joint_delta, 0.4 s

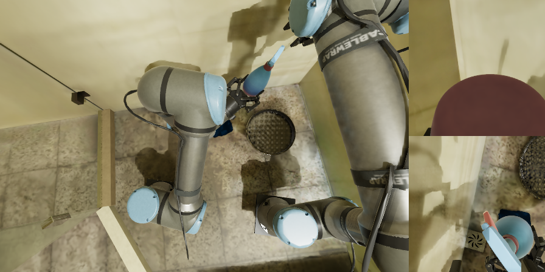R joints -72 -91 -82 -85 102 80, 546 -158 588, 12 23 -97, -87 -45 -21, 50. L joints -96 -139 -127 96 53 -181, 506 -99 377, 73 -67 11, 66 74 10, 81. Camera 101 11 1059, 24 9 -97, 13 -99 -6

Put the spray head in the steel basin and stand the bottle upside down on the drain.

R610512598291411390499 L463425599681511321461
